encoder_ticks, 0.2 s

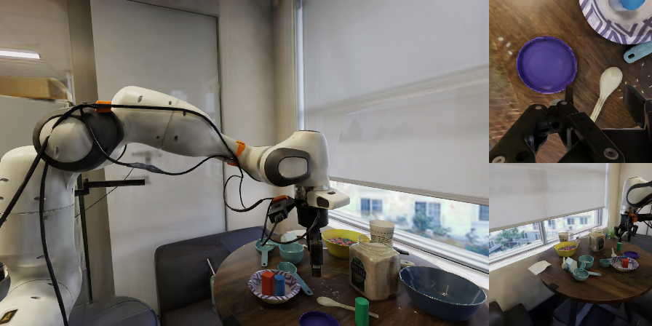R joints -5 4 -5 -108 -1 114 29, 582 -104 122, 3 -2 -100, 62 79 1, 55. Camera 166 -554 439, 44 89 -7, 89 -45 -3
1991,2096,1993,824,2035,3348,2381,55

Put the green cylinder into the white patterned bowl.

1939,2248,1985,1021,2057,3277,2127,58
